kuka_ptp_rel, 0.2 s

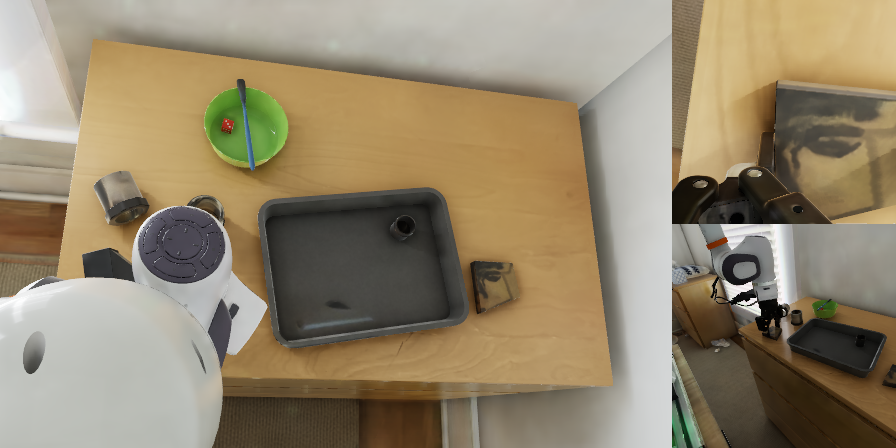R joints 14 22 -8 -148 16 170 65, 427 21 11, 0 0 -100, 97 26 0, 66. Camera 287 4 850, 32 -20 -93, 4 -97 23

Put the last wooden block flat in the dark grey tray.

PTP_REL {A1 -0.02, A2 0.01, A3 0.03, A4 0.06, A5 0.03, A6 -0.05, A7 -0.04}
GRIP(26.6)
